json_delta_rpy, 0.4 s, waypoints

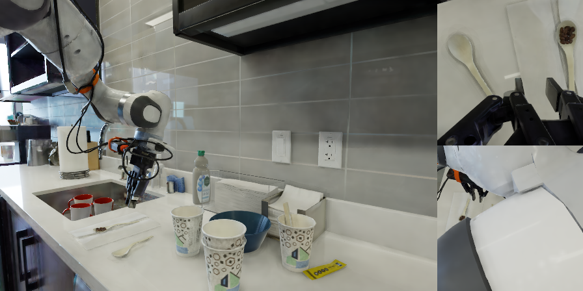R 491 286 104, -29 8 -95, 26 97 1, 27. Camera 101 -420 350, 75 66 -9, 66 -75 -1

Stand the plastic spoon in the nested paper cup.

{"arm": {"position": {"x": 17.9, "y": 53.9, "z": -33.3}, "rotation": {"roll": -0.7, "pitch": -1.7, "yaw": 3.8}}}
